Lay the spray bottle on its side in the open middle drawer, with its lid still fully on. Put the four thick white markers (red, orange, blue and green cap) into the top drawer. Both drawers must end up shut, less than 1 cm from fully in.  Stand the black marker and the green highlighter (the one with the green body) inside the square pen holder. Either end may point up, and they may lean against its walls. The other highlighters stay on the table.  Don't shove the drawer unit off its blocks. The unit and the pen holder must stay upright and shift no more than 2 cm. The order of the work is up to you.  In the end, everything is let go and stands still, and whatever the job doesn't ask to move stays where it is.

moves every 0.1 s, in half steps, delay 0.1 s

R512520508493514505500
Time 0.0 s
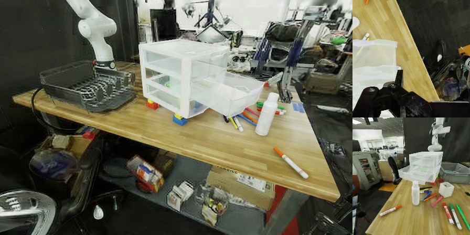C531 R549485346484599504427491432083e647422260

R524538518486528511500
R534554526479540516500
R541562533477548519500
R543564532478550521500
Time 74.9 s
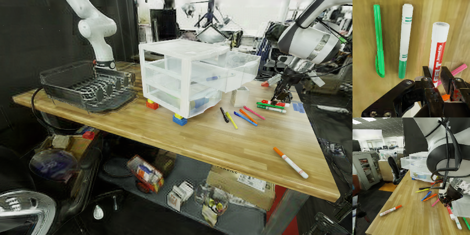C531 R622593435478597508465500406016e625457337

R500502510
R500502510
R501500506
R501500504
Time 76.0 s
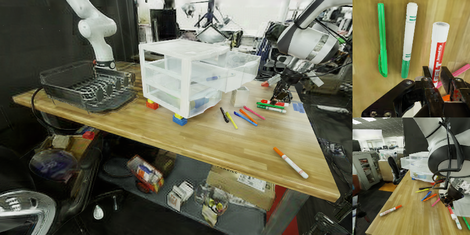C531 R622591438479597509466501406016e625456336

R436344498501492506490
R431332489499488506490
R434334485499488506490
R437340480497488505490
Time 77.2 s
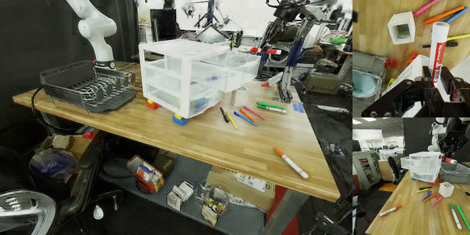C531 R592529439473596509486505401016e625437317

R401446424493484497490
R411464424493484497490
R439480439491488498490
R442488434492490500490
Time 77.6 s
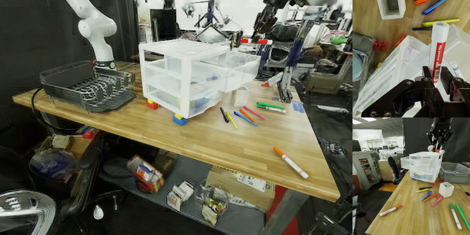C531 R577523432474596506494505400016e624435313

R441490430491490498490
R431490420493488497490
R443490428493490497490
R440496422494490499490
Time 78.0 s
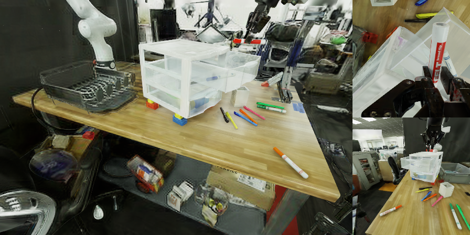C531 R568522427475597504499503400016e622434311

R439500418494492499490
R434506413493492497490
R449504427493494497490
R447514429496494499490
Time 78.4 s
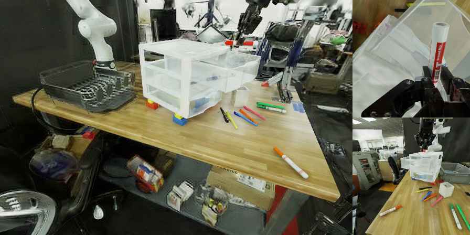C531 R559523419476597501503501400016e620433309

R447524429
R440534426
R455528438
R458540441
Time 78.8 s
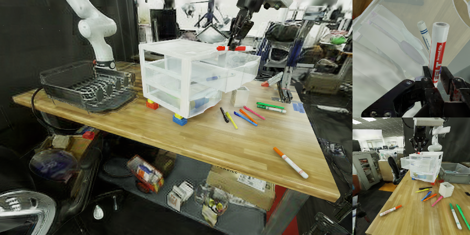C531 R552527413476597499504500400016e618433308

R465552446
R465560448
R475568454
R483566465
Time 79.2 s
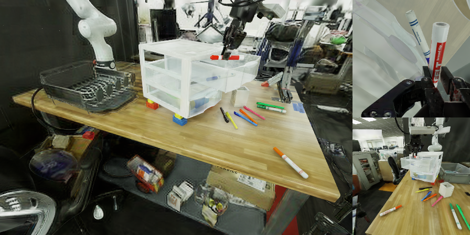C531 R546536408476597499505500400016e616434308

R491560473
R494552481
R492542481
R490528482
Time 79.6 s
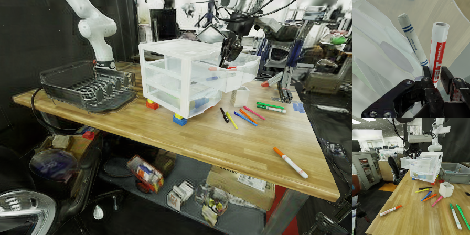C531 R546543407478597500504500400016e615435309

R488522480
R488520480
R488520482
R488522482
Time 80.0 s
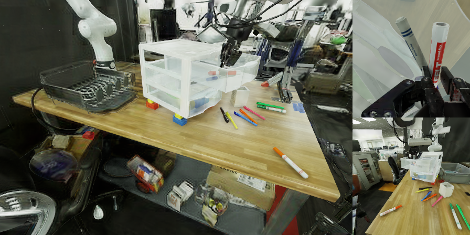C531 R546547406478598500503500400016e614436310

R490520482499496504490
R490518482499496504490
R490516482499496504490
R490518482499496504490
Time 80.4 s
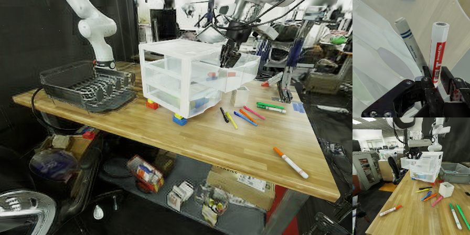C531 R546548407478598500503501400016e614436310

R492518481499496504514
R492518481499496504514
R492518481499496504514
R492516481499496504507
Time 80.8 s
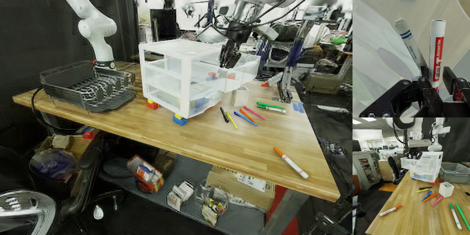C531 R545549406478597500503501400030e614436310

R493508483
R494508481
R496508482
R498508482
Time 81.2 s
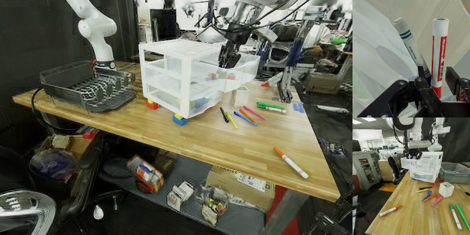C531 R545549406476597500504501400030e613436310

R501508484
R501508484
R501508484
R501508484
R501508484
R501508484
R501508484
R501508484
R501508484
R501508484
R501508484
R501508484
R501508484
R501508484
R501508484
R501508484
R506464487
R512418489
R544388504496504499500
R576364522496510499500
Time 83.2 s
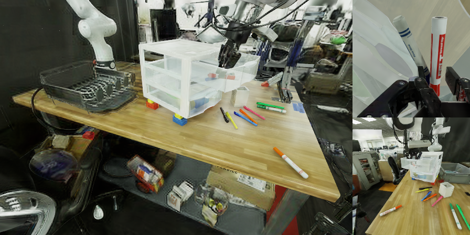C531 R544547406475597500505501400030e615435309

R610364541495514497500
R597398536495514495500
R602412541495514493500
R593436539494514491500
